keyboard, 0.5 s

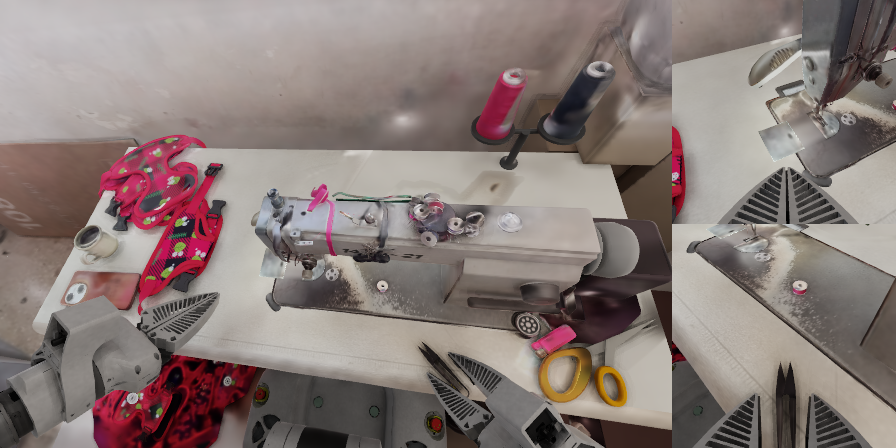R 99 571 21, -41 75 52, 79 1 62, 39. L -277 483 125, 42 67 62, 83 0 -56, 0. Camera 594, -12 88 46, 99 14 0

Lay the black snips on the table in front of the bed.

R> a1 f3 w1
